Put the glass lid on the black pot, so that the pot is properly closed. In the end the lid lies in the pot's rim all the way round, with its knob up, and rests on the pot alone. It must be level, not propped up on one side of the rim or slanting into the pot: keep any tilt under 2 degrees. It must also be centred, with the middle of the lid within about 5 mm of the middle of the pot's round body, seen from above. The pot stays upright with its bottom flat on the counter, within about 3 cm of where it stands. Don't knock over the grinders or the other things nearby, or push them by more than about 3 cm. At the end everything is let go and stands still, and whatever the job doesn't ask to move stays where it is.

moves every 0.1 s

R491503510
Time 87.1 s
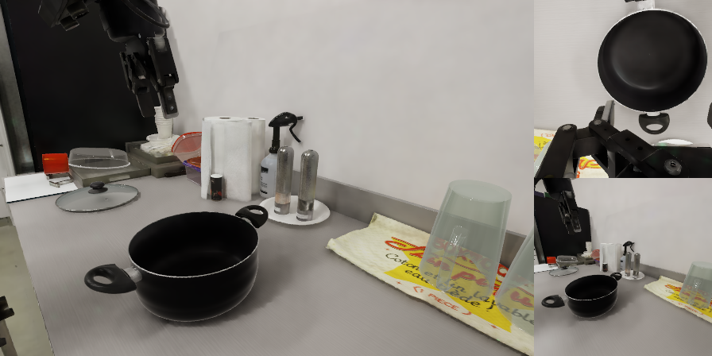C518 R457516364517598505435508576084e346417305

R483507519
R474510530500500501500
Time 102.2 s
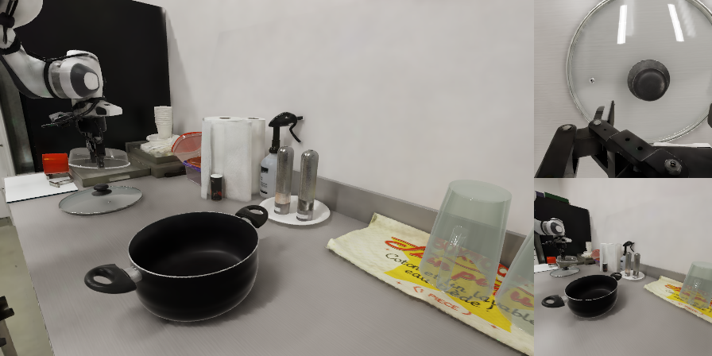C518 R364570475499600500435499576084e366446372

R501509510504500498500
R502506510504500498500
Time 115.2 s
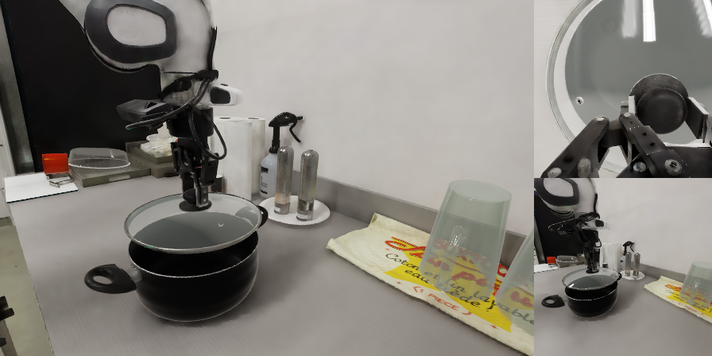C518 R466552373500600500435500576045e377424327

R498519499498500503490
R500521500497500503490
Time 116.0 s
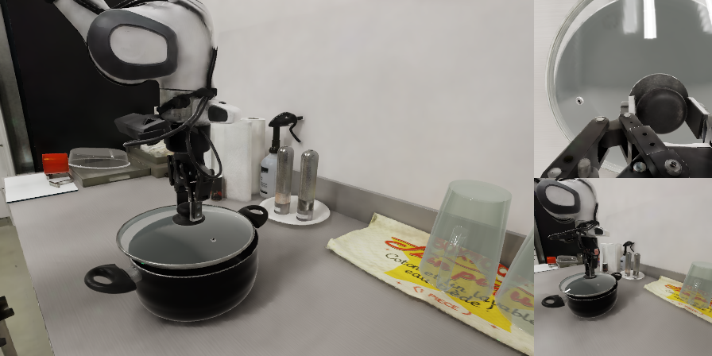C518 R464558371496600498435499576045e380425328

R509514504
R509514504501501498490
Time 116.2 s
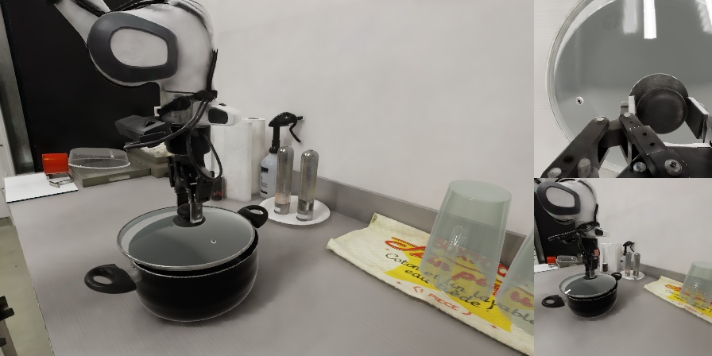C518 R464559372496600498435499576045e381426329

R509514504
R508513503502501497490
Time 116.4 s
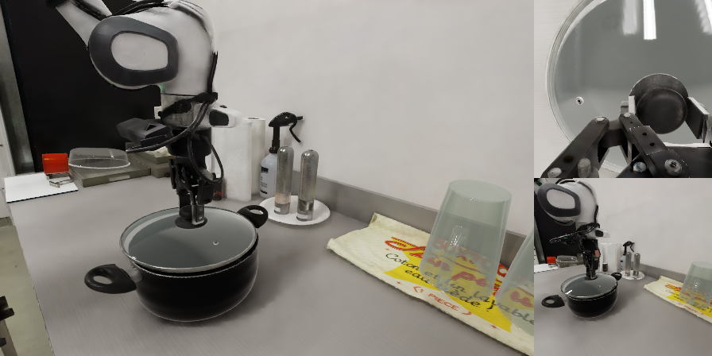C518 R465560372497600498435499576045e381426329

R506512503502500497490
R504510502502500497490
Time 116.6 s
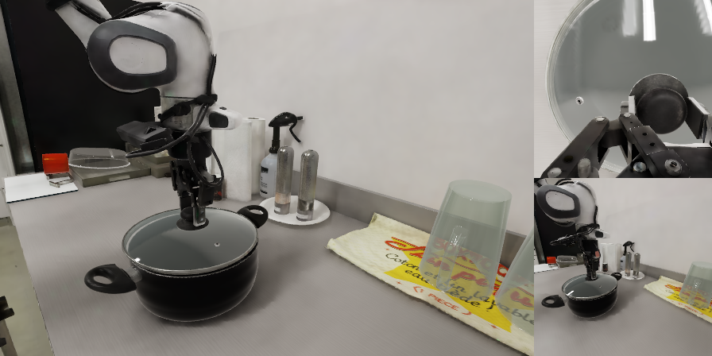C518 R465561372499600499435500576045e382426329

R503508502502500497490
R503507502
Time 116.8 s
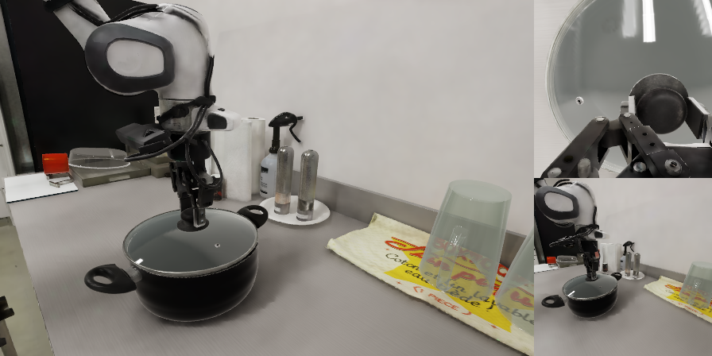C518 R465561372500600500435500576045e382426329

R503506501
R503505501
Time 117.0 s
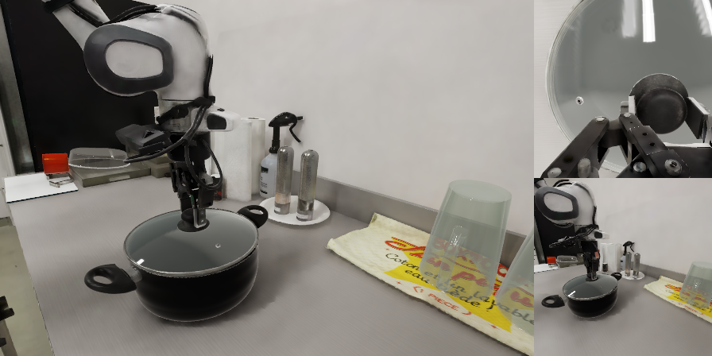C518 R466562372500600500435500576045e382426329

R502505501
R502505501
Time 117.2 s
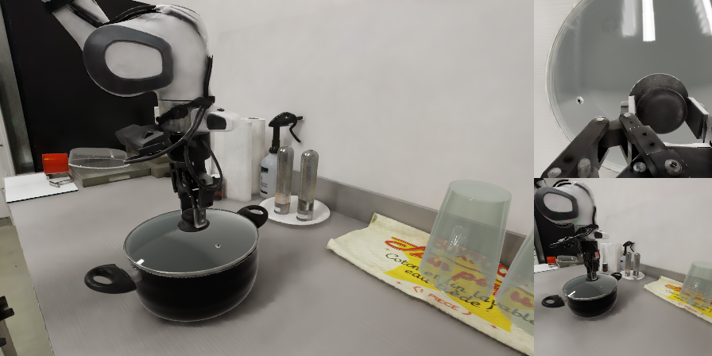C518 R466562372501600501435500576045e382426329

R502505501
R502504501
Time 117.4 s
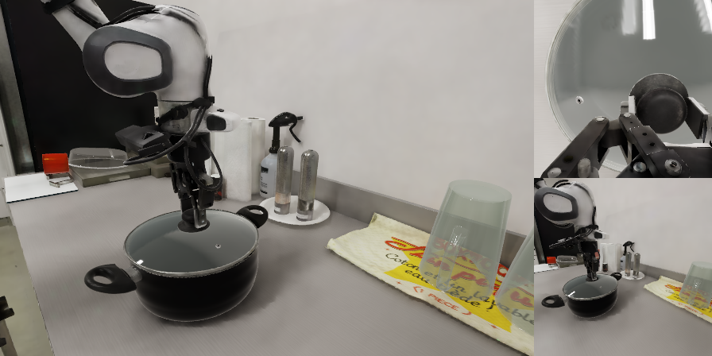C518 R466562373501600501435500576045e382426329

R502504500
R501503500
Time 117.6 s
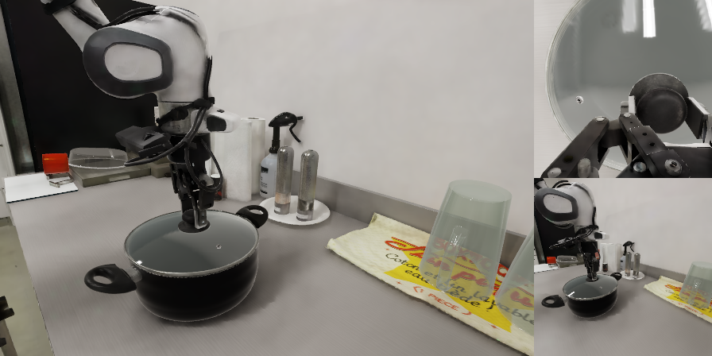C518 R466562373501600501435500576045e382426329

R501503500
R501503500
R501503500
R501503500
R501503500
R501499500
R501496500
R502495501500500499490
R502493501501500498490
R503495502
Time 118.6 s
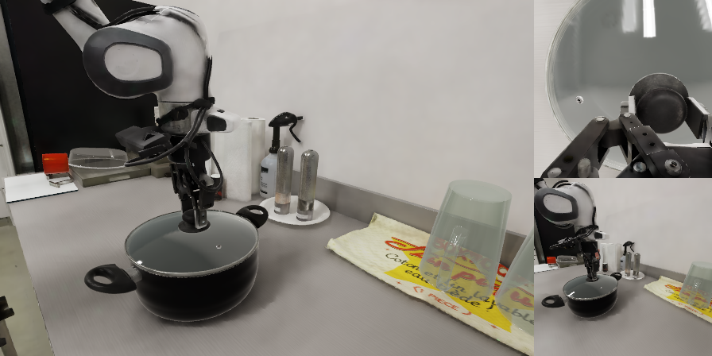C518 R466562373502600501435500576045e382426329

R503497502502500497490
R501499501
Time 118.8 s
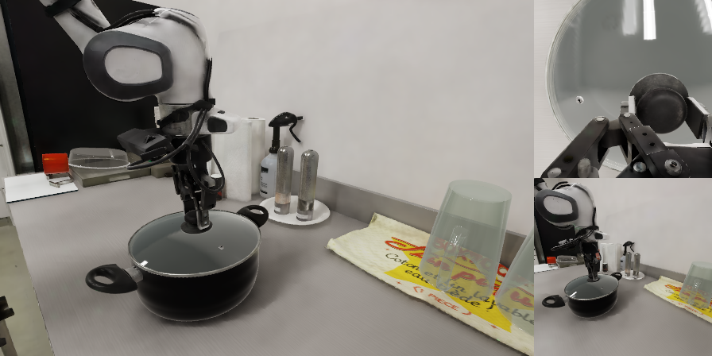C518 R467563373503600502435500576046e382427329

R500500500
hold
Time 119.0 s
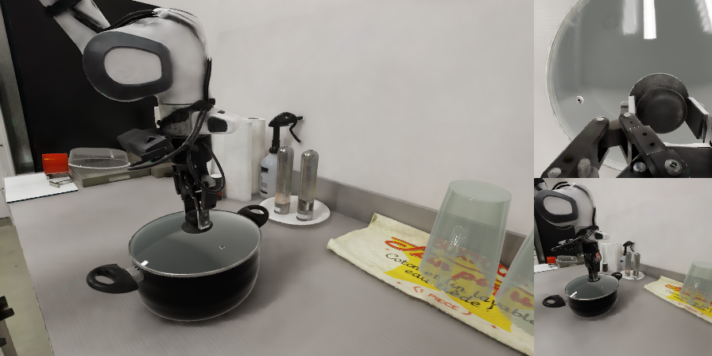C518 R467563373503600502435500576045e382427329

hold
hold
